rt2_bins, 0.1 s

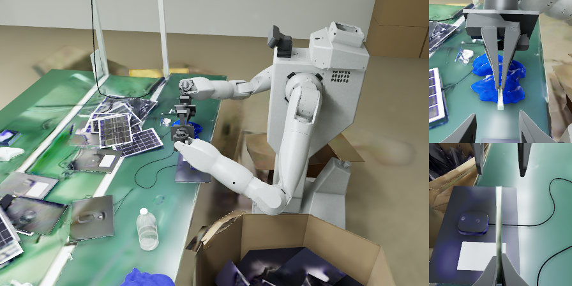R 536 118 157, -14 85 -50, 99 17 1, 4. L 523 202 191, 16 -95 -28, -99 -17 1, 35. Camera 178 1639 1114, 12 -82 -56, -99 -14 0

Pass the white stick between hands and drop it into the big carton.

0 127 128 126 127 128 128 255 128 128 128 128 128 128 158
